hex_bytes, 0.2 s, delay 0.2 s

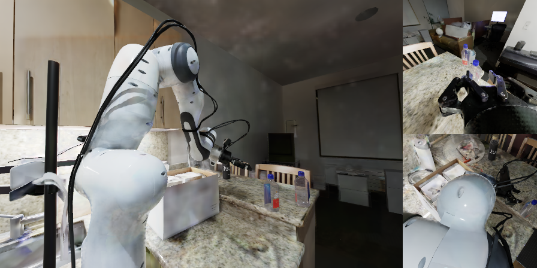R 250 168 775, 90 42 -10, -11 0 -99, 61. Camera 502, 0 -3 100, 100 4 0

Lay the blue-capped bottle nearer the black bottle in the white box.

80A8067EF8008008004E0
